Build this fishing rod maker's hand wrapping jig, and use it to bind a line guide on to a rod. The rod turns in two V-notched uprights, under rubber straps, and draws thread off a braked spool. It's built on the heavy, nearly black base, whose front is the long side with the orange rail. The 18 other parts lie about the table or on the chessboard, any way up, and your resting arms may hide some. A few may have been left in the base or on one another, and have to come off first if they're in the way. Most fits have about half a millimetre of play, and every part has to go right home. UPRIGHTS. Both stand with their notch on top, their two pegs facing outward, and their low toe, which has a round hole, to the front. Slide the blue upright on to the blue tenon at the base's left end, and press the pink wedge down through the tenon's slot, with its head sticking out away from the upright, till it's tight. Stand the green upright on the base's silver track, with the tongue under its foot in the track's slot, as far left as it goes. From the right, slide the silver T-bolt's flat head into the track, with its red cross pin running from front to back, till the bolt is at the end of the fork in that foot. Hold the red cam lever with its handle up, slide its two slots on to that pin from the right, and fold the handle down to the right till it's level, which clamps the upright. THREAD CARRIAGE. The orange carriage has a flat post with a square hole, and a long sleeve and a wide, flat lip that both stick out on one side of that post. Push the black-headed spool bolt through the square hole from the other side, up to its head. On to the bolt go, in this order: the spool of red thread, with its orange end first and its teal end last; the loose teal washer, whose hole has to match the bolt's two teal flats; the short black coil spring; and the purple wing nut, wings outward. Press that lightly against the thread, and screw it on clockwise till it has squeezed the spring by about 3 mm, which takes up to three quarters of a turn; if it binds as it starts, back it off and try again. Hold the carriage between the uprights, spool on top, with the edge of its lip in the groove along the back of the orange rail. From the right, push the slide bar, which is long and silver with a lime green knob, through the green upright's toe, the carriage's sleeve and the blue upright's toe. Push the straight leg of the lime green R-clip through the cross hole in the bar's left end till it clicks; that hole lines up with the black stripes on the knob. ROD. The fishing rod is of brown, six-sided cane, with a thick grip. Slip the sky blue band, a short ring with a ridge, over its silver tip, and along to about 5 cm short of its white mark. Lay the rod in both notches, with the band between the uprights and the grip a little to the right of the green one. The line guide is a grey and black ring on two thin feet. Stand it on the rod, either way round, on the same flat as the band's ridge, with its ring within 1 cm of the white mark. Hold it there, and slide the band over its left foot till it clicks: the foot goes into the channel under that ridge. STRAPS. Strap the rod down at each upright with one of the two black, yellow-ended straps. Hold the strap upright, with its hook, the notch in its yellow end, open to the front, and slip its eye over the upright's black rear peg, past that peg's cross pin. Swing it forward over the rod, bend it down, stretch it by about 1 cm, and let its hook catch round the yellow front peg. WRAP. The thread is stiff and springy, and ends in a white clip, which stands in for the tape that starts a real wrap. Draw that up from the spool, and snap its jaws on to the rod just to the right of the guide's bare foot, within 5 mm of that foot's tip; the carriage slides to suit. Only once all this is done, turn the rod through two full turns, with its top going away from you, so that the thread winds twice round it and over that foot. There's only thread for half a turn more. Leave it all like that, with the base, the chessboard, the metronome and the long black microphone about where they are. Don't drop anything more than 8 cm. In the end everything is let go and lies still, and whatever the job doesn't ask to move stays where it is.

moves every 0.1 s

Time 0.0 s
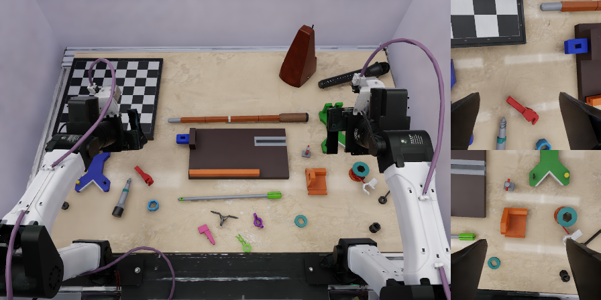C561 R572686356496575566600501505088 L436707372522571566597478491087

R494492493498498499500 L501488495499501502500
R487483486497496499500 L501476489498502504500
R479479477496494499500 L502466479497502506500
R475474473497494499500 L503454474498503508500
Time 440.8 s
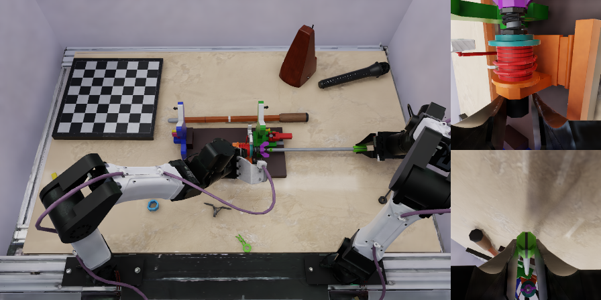C561 R596733375475590536500537407018 L505723368552559562501572431025

hold
hold
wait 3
R498501499 L500499499
R495501499 L500498497
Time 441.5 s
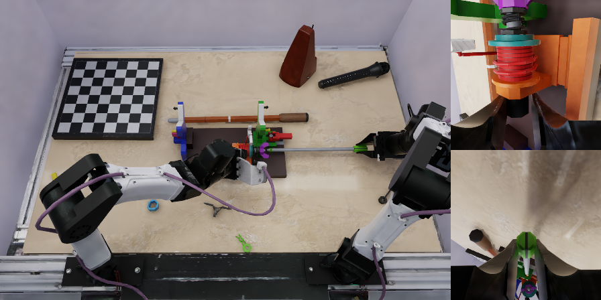C561 R596733374475590535500536407018 L504723367552559562500572431025

R493500499 L500499496
R493499500 L500499495
R496498502 L500500495
R499498502 L500499496
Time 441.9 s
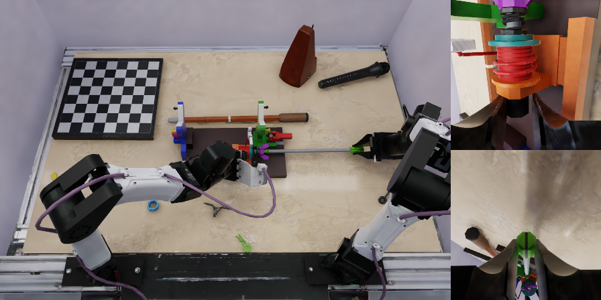C561 R594733374475590534500536407018 L504723367551559562500572431025

R501499502 L500499495
R502500502 L501498495
R502499502 L501498495
R502499502 L501497494
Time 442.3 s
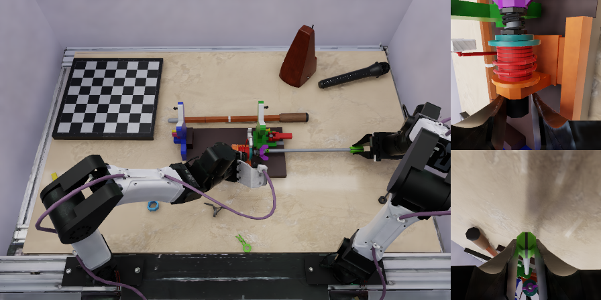C561 R594733374475590535500536407018 L504724366551559563500573432025

R501500502 L501496493
R501500501 L501496493
L501497493
L501498493
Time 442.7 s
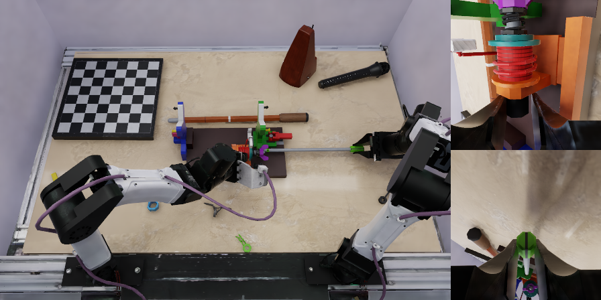C561 R594733374475590535500536407018 L504723366550559563500573432025

L501498494
L501498494
L501498494
L501498494
L500498494
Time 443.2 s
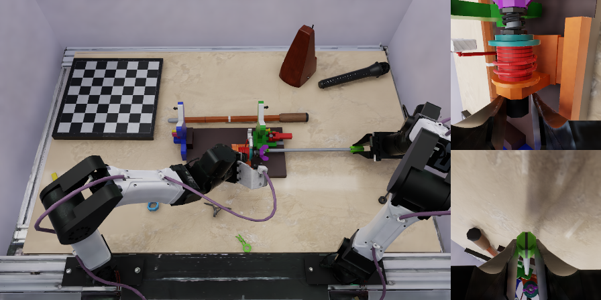C561 R594733374475590535500536407018 L504723366550559564500574432025

L500499496
L500499496
L501500496
L501501496
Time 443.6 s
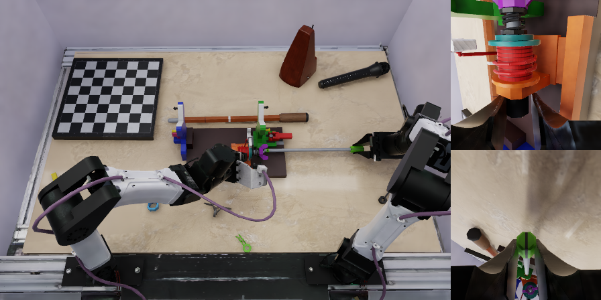C561 R594733374475590535500537407018 L504723366550558564501574432025

L501501496
L502502496
L502503497
L498503504
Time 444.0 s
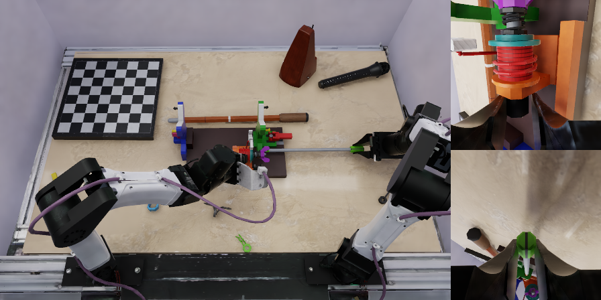C561 R594733374475590535500537407018 L505722364552559562501572431025

L499503504
L499503503
R497499501 L499503504496500500490
R494499501 L499503504492501500490
R493499501 L500503504492501500490
R492499500 L501503501493501500490
R493500501 L501502501496501501490
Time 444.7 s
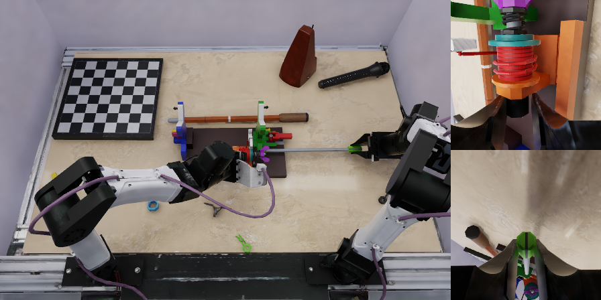C561 R592733374475590535500536407018 L504722364553561559501569428025

R493501501 L501501501497500501490
R493501502 L501501501497500501490
R492501502 L501501501497500501490
R492500502
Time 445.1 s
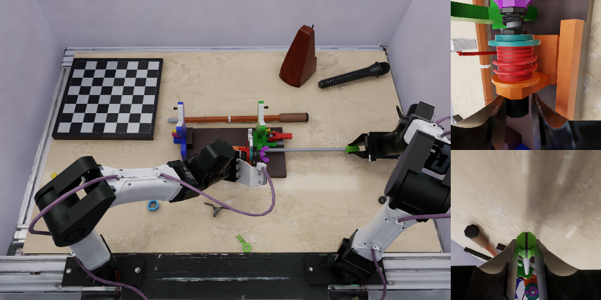C561 R590733374475590535500536407018 L504722364552562558500568427025

R492499501
R493500500
R493500500
R493501500
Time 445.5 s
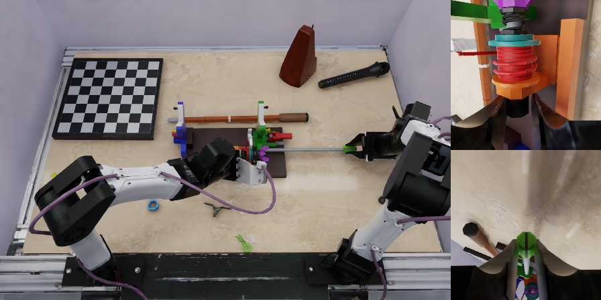C561 R588732374476590535500537407018 L504722365552563557500567426025

R492502501
R494501501
R496500501
R499500501
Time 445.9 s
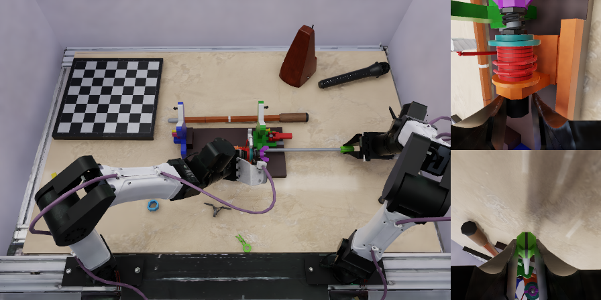C561 R587733374475590535500536407018 L504722365552563557500567426025

R499500501
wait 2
R497500501
R494500501 L501500500500501500490
R493500501 L501500499
R493500500 L502500498
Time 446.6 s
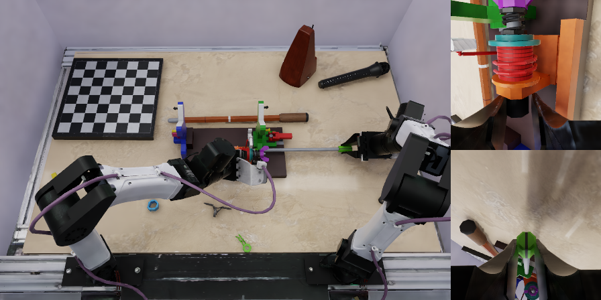C561 R585733374475590535500536407018 L504723365552563557500567426025

R494501500 L502501498
R494502500 L501502498
R494501500 L501502500
R494501501 L500502501
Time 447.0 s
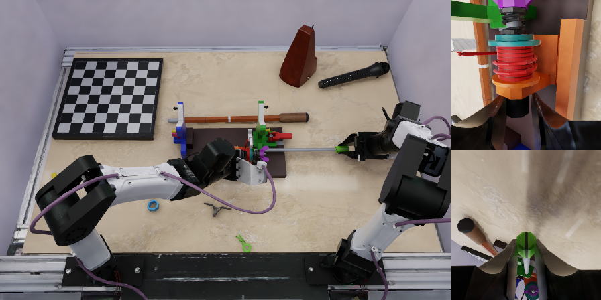C561 R583733374475590535500536407018 L504723365552563557500567426025

R495500501 L500501501
R494499501 L501500501
R494500500 L502500498
R494501499 L502499497
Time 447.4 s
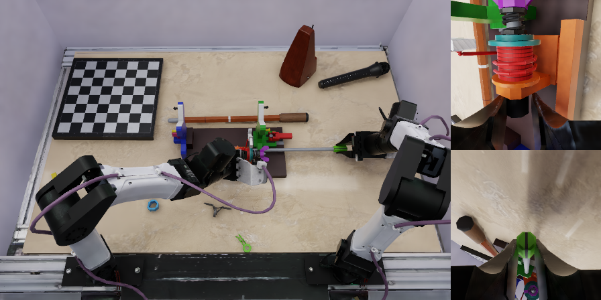C561 R582732374476590535501536407018 L504723365552563557500567426025

R494502499 L502500497
R494502500 L501500497
R495501501 L500500499
R497500501 L500500500
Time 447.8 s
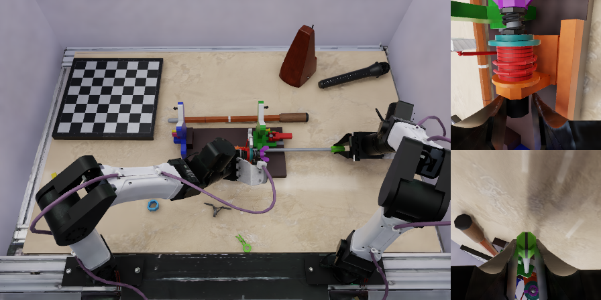C561 R580733374475590535500536407018 L504723365552563557500567426025

hold
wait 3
R491501500 L498500499
R481501500 L494501499
R472501500 L492501499
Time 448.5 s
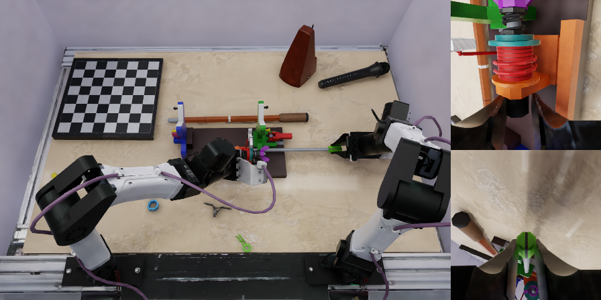C561 R577732374476590535500537407018 L504723365552563557500567426025

R468501500 L490501498
R468501500 L487501498
R468502499 L484501497
R468502499 L481501497
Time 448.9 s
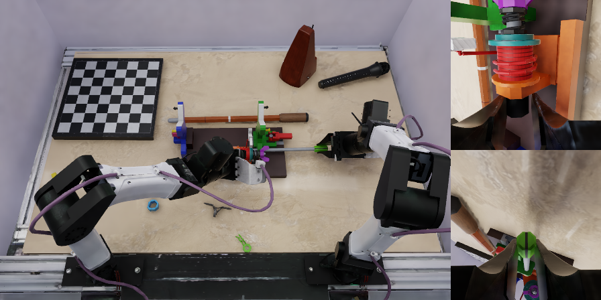C561 R566732375476590536501537407018 L504723365554563556500566425025

R468502499 L479501497
R469502499 L476501498501499503490
R469502499 L474501498501499504490
R469502499 L474501497501498505490
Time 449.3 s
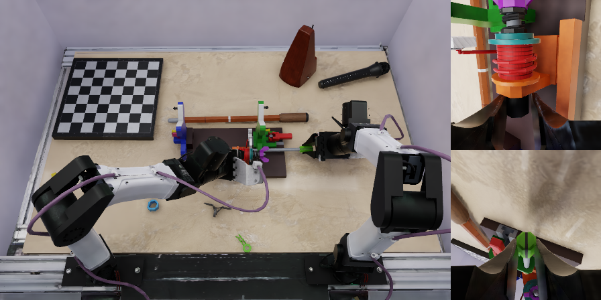C561 R556732374476590535501537407018 L504723365557562554500566425025

R470502500 L474502498501497505490
R480502500 L478501498501497505490
R482502500 L480501498501497505490
R484502500 L480501498501497505490
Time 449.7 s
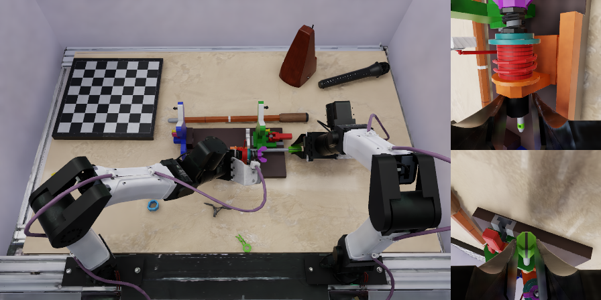C561 R549732374476590535501536407018 L503723365557562554500566425025

R483502500 L480501498501497505490
R488502501 L481502498501497504490
R490502501 L487502498500498504490
R491502501 L494502499
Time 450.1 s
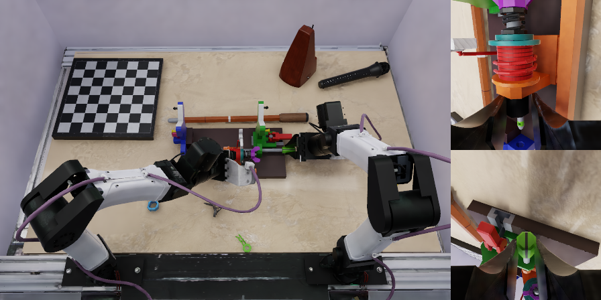C561 R544732374476591535500536407018 L498723364554563556500567426025

R490501501 L498502499
R490501502 L501501499
R490501502 L502501499
R489501502 L504501499
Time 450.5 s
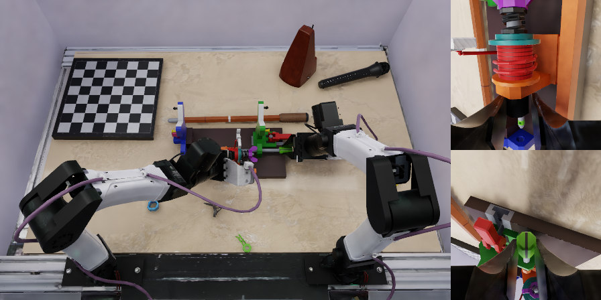C561 R542732374477591535500536407018 L496723365551564557499567426025

R490501502 L505501499
R491501502 L505501500
R491501502 L504501500
R492501502 L504500500
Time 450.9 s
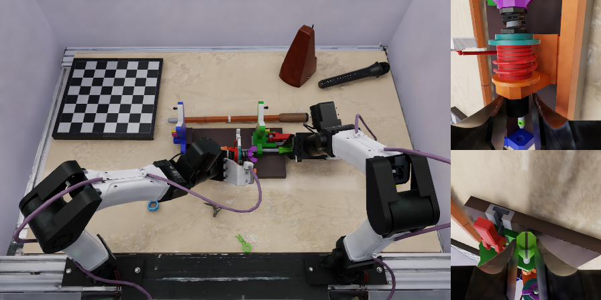C561 R542732374478591536500537407018 L496723365551564557499567426025

R491501502 L504500500
R492501502 L504500500
R492501502500499503490 L504500500
R492501502500498503490 L504500500
R492501502500498503490 L504500500
R492501502 L504500500
R493501502 L504500500
R494501502 L503500500
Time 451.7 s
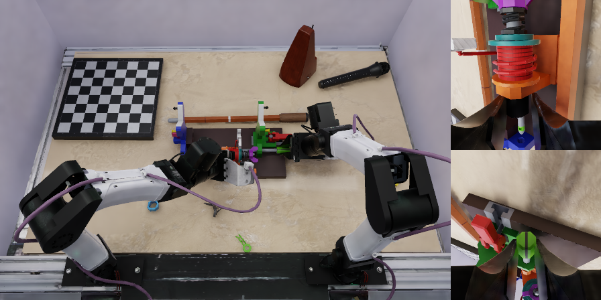C561 R541733374477591536500537407018 L497723364553564557499567426025

R497500501
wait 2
R498499500500500500490 L500501501
R497499499500501500490 L500500501
R495499498 L500500500
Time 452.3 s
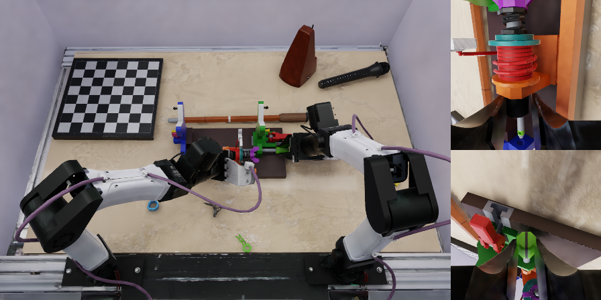C561 R540733374477591535500536407018 L498723364553563556499567426025

R494499498 L499501499
R492499498
R492499499 L499502499
R494500499 L498502500
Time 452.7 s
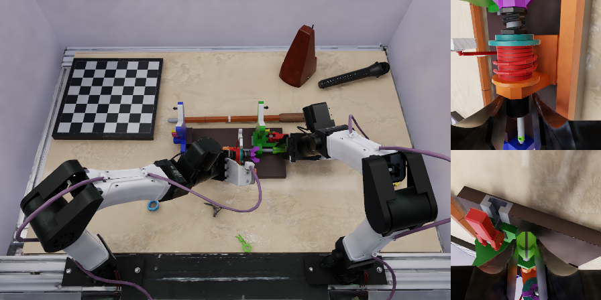C561 R538733374476590536500537407018 L498723365553563556499567426025

R496500500 L498502501
R496499499 L498501501
R495499499 L498500501
R494499499 L498500500
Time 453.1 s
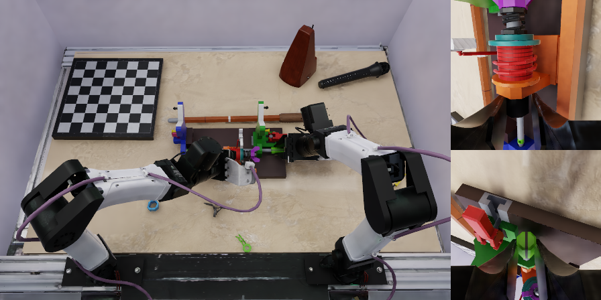C561 R536733374476590536500537407018 L498723365554563556499567426025

R494499499 L498500499
R495499499 L497500499
R495500499 L497501498
R497499500 L497501499
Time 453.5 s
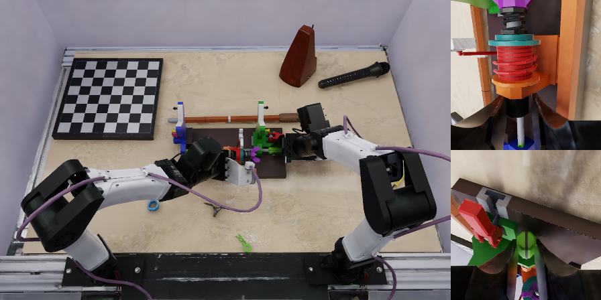C561 R535733374476590536500537407018 L498723365554563556499567426025

L497501500
L497501500
L497501500
L497501500
L497501500
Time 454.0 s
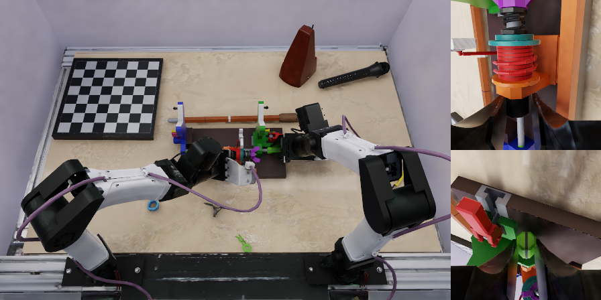C561 R534733374476590536500537407018 L498723365554563556499567426025

L497501500
R503499499 L497501500
R503499500 L497501500
R503499500 L497501500
R503499499 L497501500
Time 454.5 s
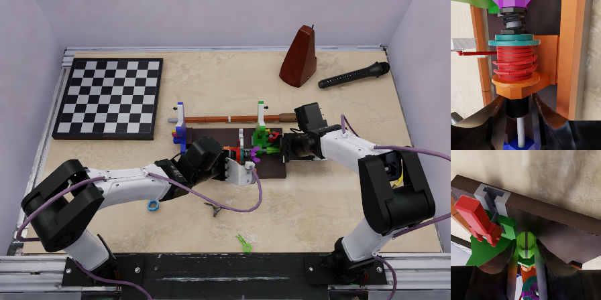C561 R534733374476590536500537407018 L498723365554563556499567426025

R503499500 L497501500
R503499500 L497501500
R503499500 L497501500
R503500500 L497501500
R499499500 L498501499
R496499500 L498501499
R493499499 L498501500
R490500499 L498501500
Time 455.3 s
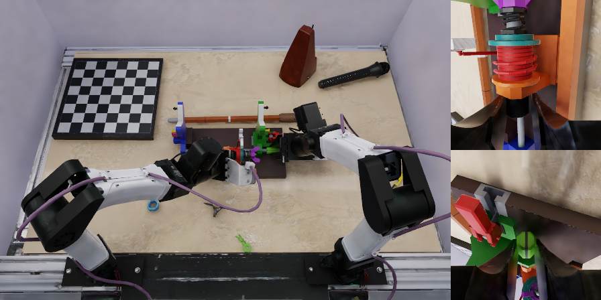C561 R534733374477591535500536407018 L498723365553563556499567426025

R489500499 L498501500
R487500499
R485500500
R482500500
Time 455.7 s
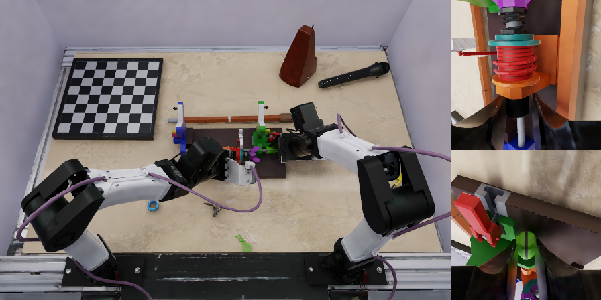C561 R533733374481591536500537407018 L498723365553563556499567426025

R483500499500498504490
R483499499500497505490
R483499499500497505490
R484500499500497505490
R484499499500497505490
R484499499500497506490
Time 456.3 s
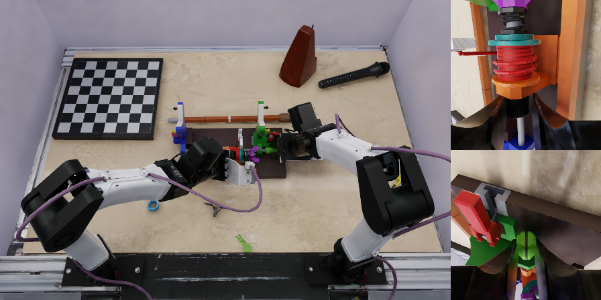C561 R533733374482591536500537407018 L498723365553564556499567426025

R484499499499497506490
R486500499500497505490
R487500499500497505490
R488499499500497505490
